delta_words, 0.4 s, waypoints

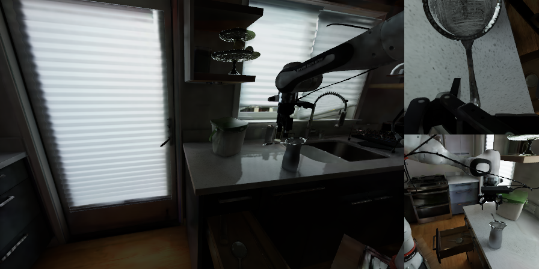R 432 221 761, 5 100 2, -15 2 -99, 89. Camera 437, 1 29 96, 100 -2 0

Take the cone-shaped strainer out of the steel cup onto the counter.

R left 7 up 4 away 35 tipnear 2 ccw 7 tipright 1
